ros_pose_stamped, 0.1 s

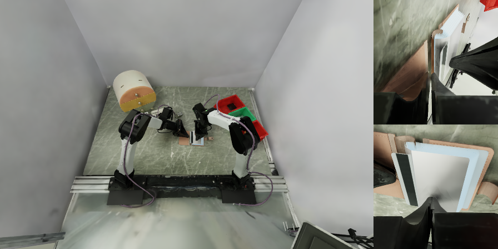R 277 -89 33, 8 20 -98, -3 -98 -20, 0. L 304 -27 16, -5 -90 -44, 0 -44 90, 0. Camera -188 9 956, 52 -3 -85, -1 -100 3
right_pose: {position: {x: 0.2766, y: -0.0890, z: 0.0329}, orientation: {x: -0.994, y: 0.019, z: -0.036, w: 0.101}}
right_gripper: {position: 0.0000}
left_pose: {position: {x: 0.3043, y: -0.0268, z: 0.0161}, orientation: {x: 0.849, y: -0.012, z: -0.022, w: 0.528}}
left_gripper: {position: 0.0000}

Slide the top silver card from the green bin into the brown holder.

right_pose: {position: {x: 0.2756, y: -0.0937, z: 0.0239}, orientation: {x: -0.996, y: 0.020, z: -0.037, w: 0.083}}
left_pose: {position: {x: 0.3070, y: -0.0277, z: 0.0235}, orientation: {x: 0.844, y: -0.016, z: -0.015, w: 0.535}}
